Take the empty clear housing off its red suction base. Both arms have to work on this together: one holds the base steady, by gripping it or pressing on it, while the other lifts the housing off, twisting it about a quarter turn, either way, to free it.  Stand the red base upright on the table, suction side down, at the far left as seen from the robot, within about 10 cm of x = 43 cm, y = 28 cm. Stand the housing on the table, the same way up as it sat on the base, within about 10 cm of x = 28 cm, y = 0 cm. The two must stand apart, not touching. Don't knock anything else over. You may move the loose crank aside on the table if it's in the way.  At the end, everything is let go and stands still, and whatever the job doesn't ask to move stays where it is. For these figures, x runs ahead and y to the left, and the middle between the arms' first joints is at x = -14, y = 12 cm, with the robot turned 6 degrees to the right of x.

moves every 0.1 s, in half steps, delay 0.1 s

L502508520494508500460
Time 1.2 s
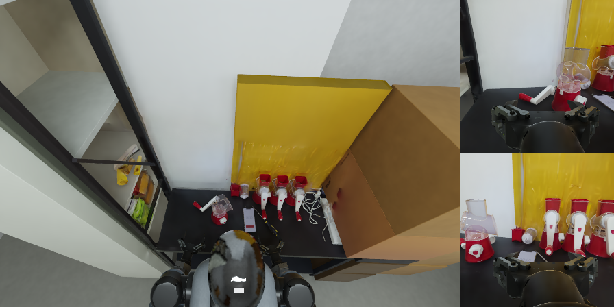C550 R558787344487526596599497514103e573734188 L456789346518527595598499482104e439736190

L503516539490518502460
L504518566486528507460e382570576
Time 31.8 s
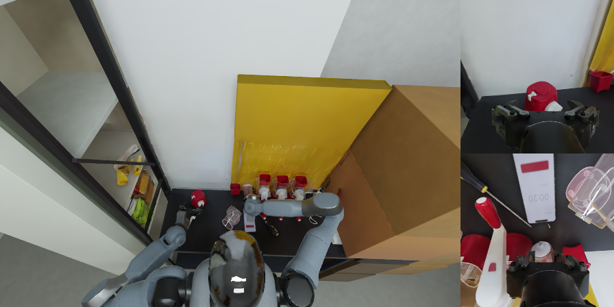C550 R540800401506583556401501510034e610693336 L449794393516550585598500481103e378745260

R511548530
R510548532
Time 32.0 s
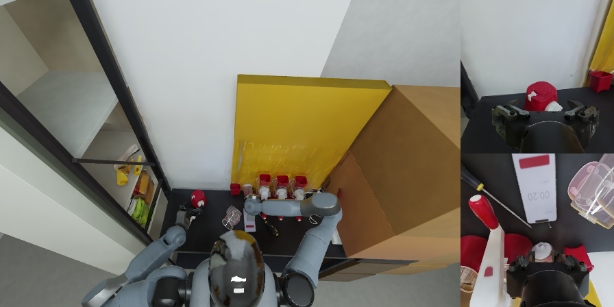C550 R540805404506583556401500511034e609695337 L449794393516550585598500481103e378745260

R510544529
R505540525
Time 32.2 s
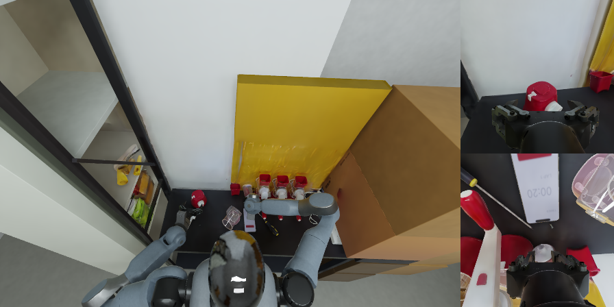C550 R541809407506583555401500511034e607698338 L449794393516550585598500481103e378745260

R503532521
R504526517
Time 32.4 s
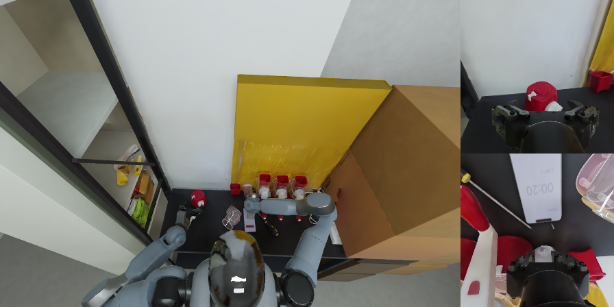C550 R541813409506583555401500511034e606700339 L449794393516550585598500481103e378745260

R497514510
R487506503
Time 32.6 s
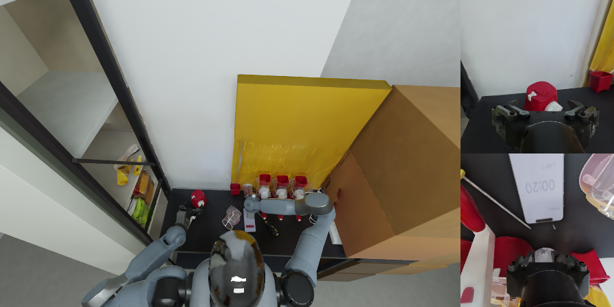C550 R542815411506583555401500511034e605701340 L449794393516550585598500481103e378745260

R478500498
R477498499e480492512
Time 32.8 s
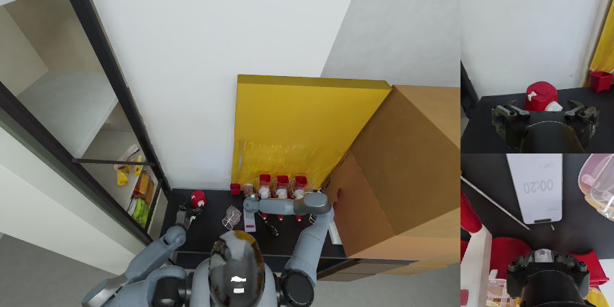C550 R540816411507583555401501511034e604701341 L449794393516550585598500481103e378745260

R474498499e478492513
R477498502
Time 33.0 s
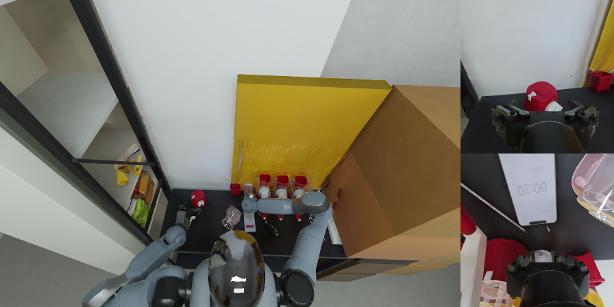C550 R538816411506583555401500511034e602701342 L449794393516550585598500481103e378745260

R482498500
R482498500
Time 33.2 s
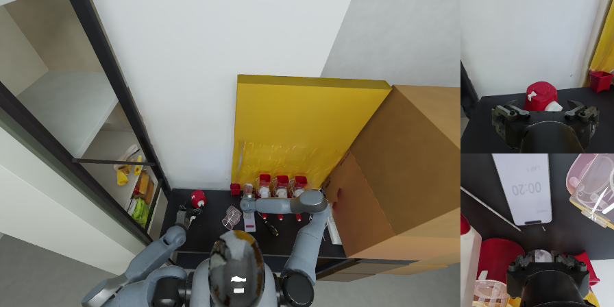C550 R536816411507583555401501511034e600701343 L449794393516550585598500481103e378745260

R486498498
R493500499
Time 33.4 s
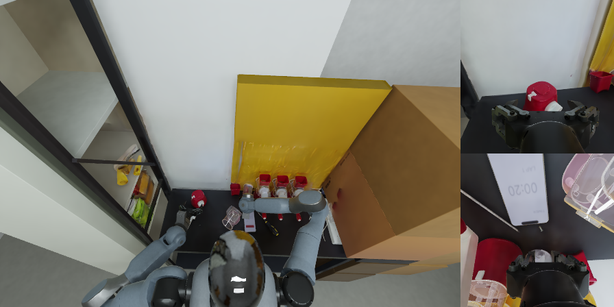C550 R534816411507583555401501511034e599701344 L449794393516550585598500481103e378745260

hold
hold
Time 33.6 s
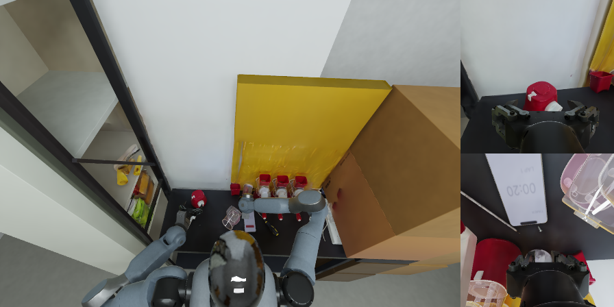C550 R534816411507583555401501511034e599701344 L449794393516550585598500481103e378745260

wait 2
R499498502499500502478
R500498500500500500478
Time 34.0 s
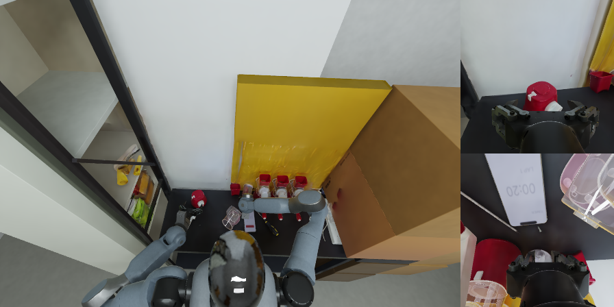C550 R534816410506583555401500511031e599701344 L449794393516550585598500481103e378745260

R500498500500500500484
R502500501500500500491
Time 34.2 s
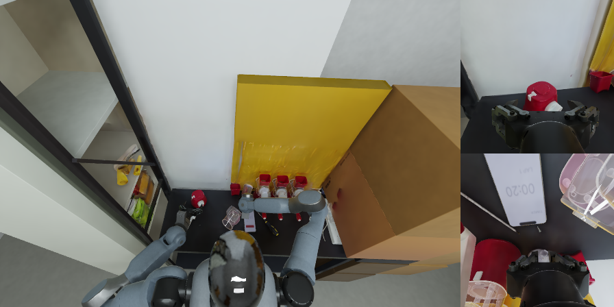C550 R534816410506583555401500511021e599701344 L449794393516550585598500481103e378745260

R500500500500500500491
R500500500500500500491
R500498500500496500490
R497498500500492500490
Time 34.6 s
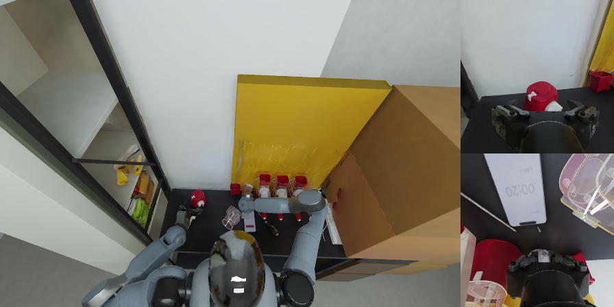C550 R534816410506583555401500511021e599701344 L449794393516550585598500481103e378745260

R498498499502492501490
R497500500502490501490
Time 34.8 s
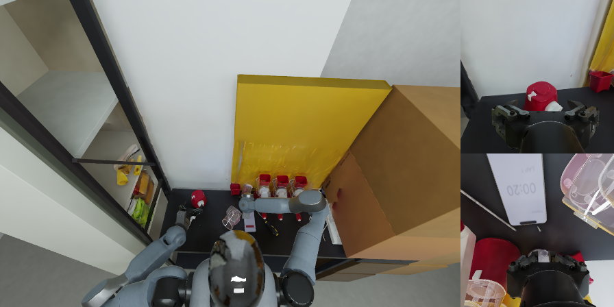C550 R533816411504583555400500508021e599701343 L449794393516550585598500481103e378745260

hold
hold
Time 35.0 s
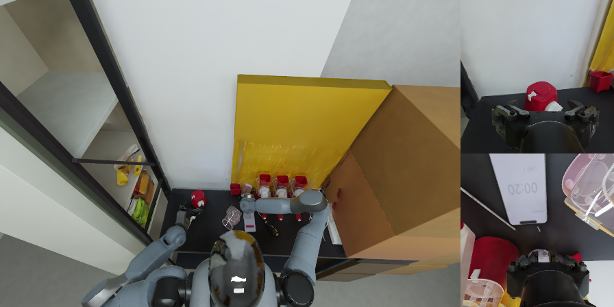C550 R533816411502583556400499505021e600701343 L449794393516550585598500481103e378745260

hold
hold
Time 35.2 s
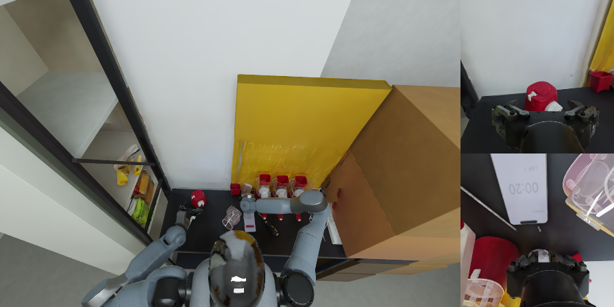C550 R533816411502583556400499505021e600700343 L449794393516550585598500481103e378745260

R498500499500494500490
R497500497500488500490
R498500499498486499490
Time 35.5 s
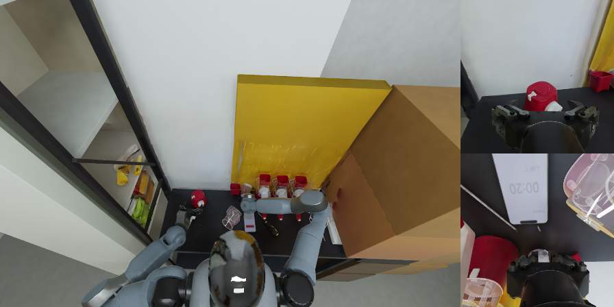C550 R533816411501583556400499502021e601700343 L449794393516550585598500481103e378745260

R498500499498486499490
R499498502500492500522
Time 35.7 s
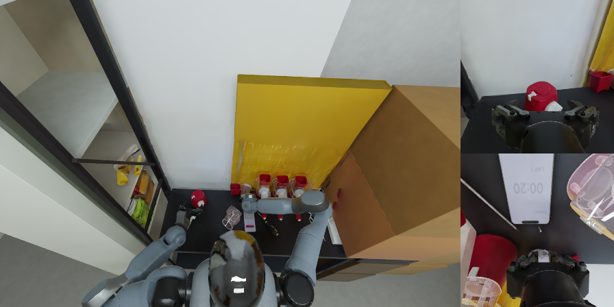C550 R532816410498583555400500497021e602699342 L449794393516550585598500481103e378745260

R500500500500496500522
R498500499500498500518
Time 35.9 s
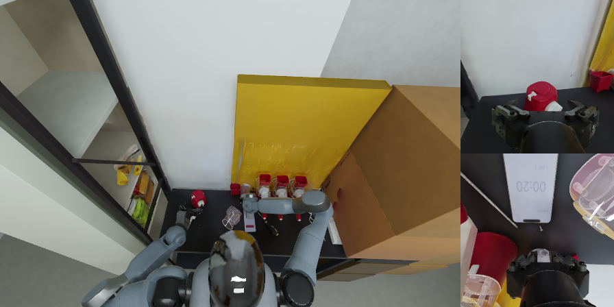C550 R533815411497583556400500495031e602699342 L449794393516550585598500481103e378745260

R500502497500498500505
hold
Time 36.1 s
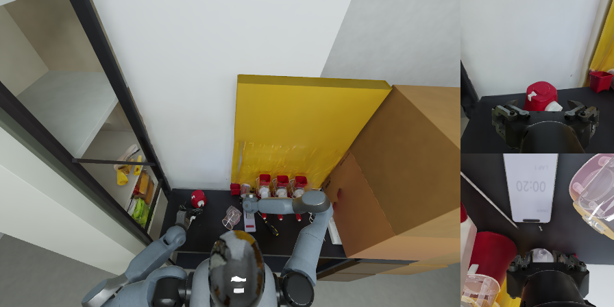C550 R532815411497583556400500495041e602699342 L449794393516550585598500481103e378745260

hold
hold
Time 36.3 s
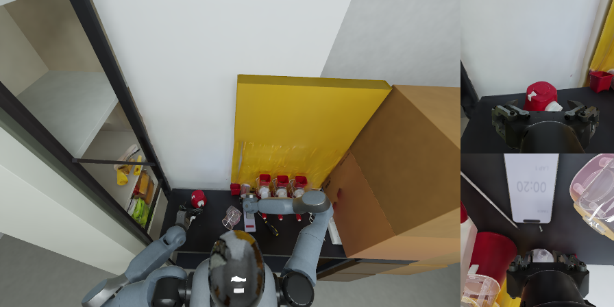C550 R532815410497583556400500494042e602698342 L449794393516550585598500481103e378745260

R500480487
R502460473
R499436460
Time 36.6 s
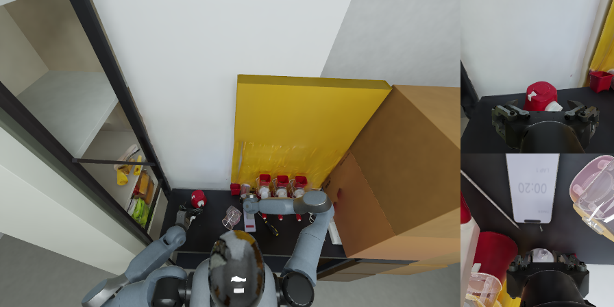C550 R533813409497583556400500494042e603697341 L449794393516550585598500481103e378745260

R496422455499502502500
R493404455502502501531
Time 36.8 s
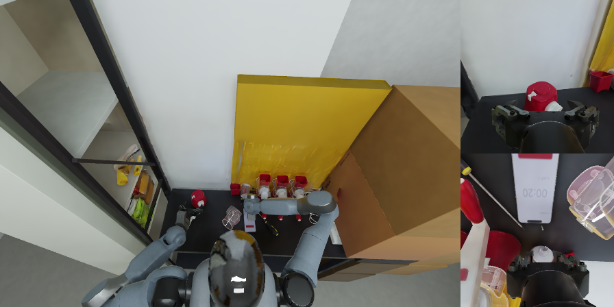C550 R534807405498583555400500495042e606693339 L449794393516550585598500481103e378745260

R492394457502502501531
R491408461500500500540
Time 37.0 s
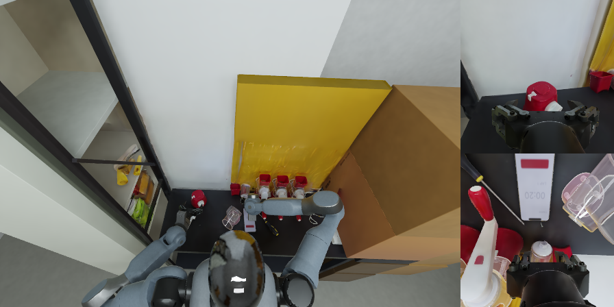C550 R534797401498583556400500497058e609688336 L449794393516550585598500481103e378745260

R492424472500500500538
R496460483500500500528
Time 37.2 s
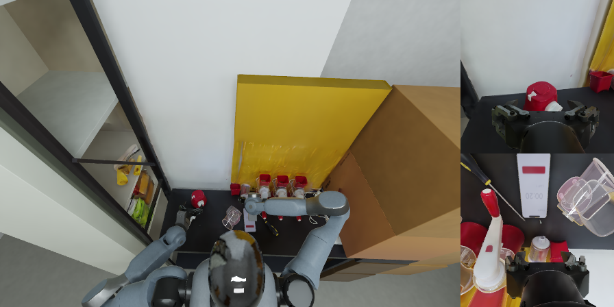C550 R533788397499583555400501497082e611684334 L449794393516550585598500481103e378745260

R495484496502500501514
hold
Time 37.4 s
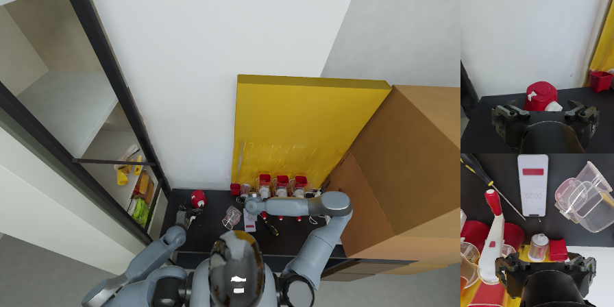C550 R533785396499583556400500497101e612682333 L449794393516550585598500481103e378745260

hold
hold
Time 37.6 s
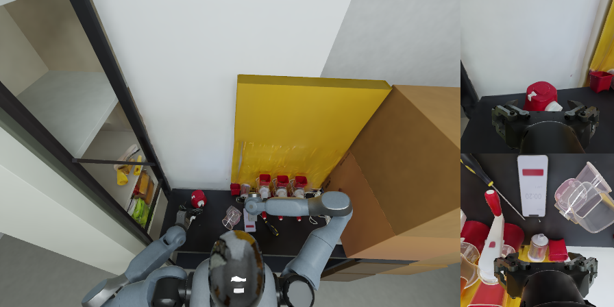C550 R533785396498583556400500497103e612682333 L449794393516550585598500481103e378745260

hold
hold
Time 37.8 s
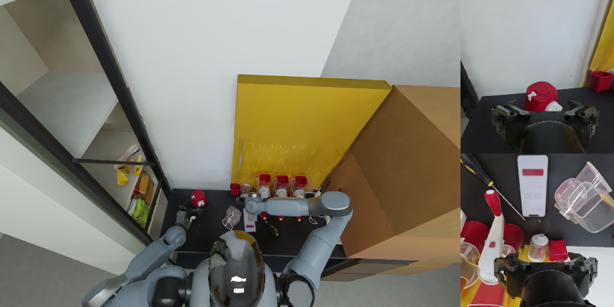C550 R533785396498583556400500497103e612682333 L449794393516550585598500481103e378745260

hold
hold
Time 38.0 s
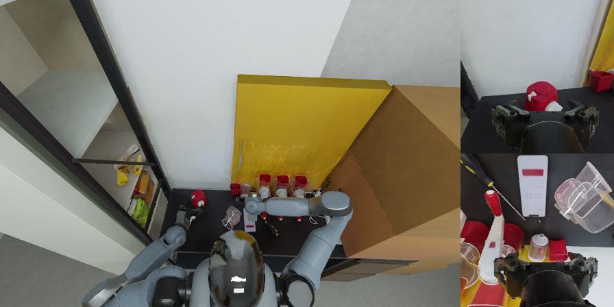C550 R533785396499583556400500497103e612682333 L449794393516550585598500481103e378745260

hold
hold
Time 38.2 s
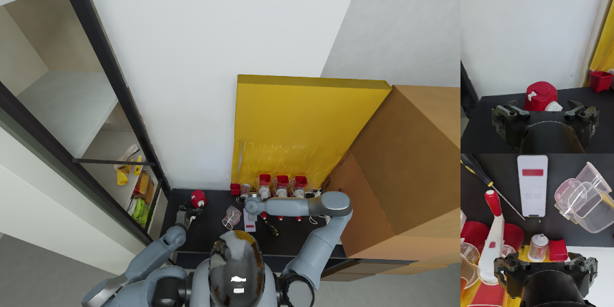C550 R533785396499583556400500497103e612682333 L449794393516550585598500481103e378745260

hold
hold
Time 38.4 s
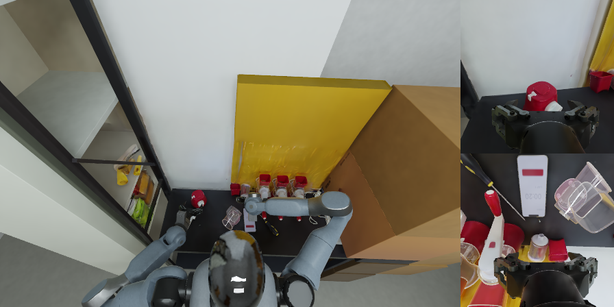C550 R533785396498583556400500497103e612682333 L449794393516550585598500481103e378745260

hold
hold
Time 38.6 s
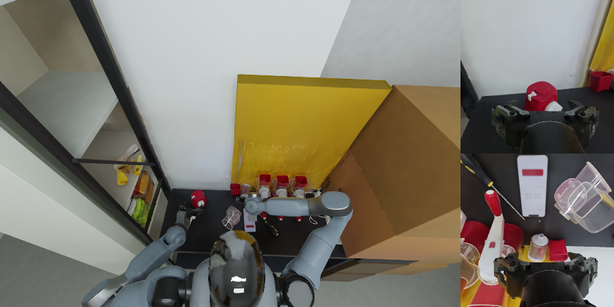C550 R533785396498583556400500497103e612682333 L449794393516550585598500481103e378745260

done
